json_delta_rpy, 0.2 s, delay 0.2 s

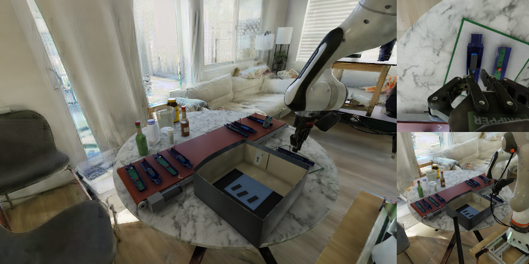R 399 -238 60, 1 -1 -100, -2 100 -1, 24. Camera 118 510 510, 71 -53 -46, -60 -80 -3

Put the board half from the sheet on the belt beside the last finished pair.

{"arm": {"position": {"x": 10.0, "y": 16.3, "z": -12.0}, "rotation": {"roll": -0.1, "pitch": 0.0, "yaw": -0.2}, "grip": 0.61}}
